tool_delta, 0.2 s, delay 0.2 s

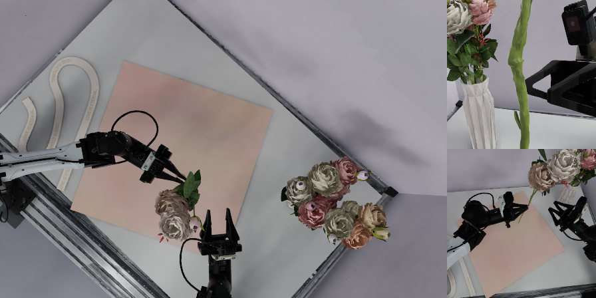R -13 1027 -78, -2 -19 98, -97 -23 -6, 45. L -100 1017 4, 86 -1 -51, -51 2 -86, 5. Camera 1350, 0 100 8, 100 0 0

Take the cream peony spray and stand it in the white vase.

R449554524477482501501 L500500500500500500495
